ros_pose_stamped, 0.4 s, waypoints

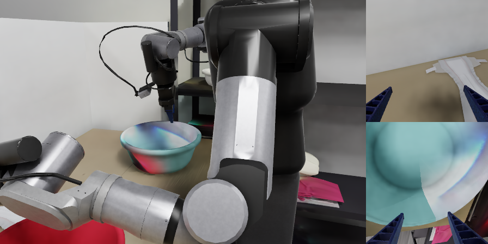R 292 -320 215, 3 -34 -94, 19 -92 34, 64. L 539 324 230, 93 -25 -26, -26 -97 -2, 103. Camera -19 725 520, 24 -93 -29, -97 -25 0
right_pose: {position: {x: 0.2923, y: -0.3205, z: 0.2148}, orientation: {x: 0.981, y: 0.095, z: -0.004, w: 0.171}}
right_gripper: {position: 0.0637}
left_pose: {position: {x: 0.5390, y: 0.3236, z: 0.2298}, orientation: {x: 0.788, y: -0.110, z: 0.602, w: 0.073}}
left_gripper: {position: 0.1034}

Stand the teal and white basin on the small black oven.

right_pose: {position: {x: 0.2952, y: -0.1799, z: 0.1783}, orientation: {x: 0.963, y: 0.162, z: 0.036, w: 0.213}}
right_gripper: {position: 0.0644}
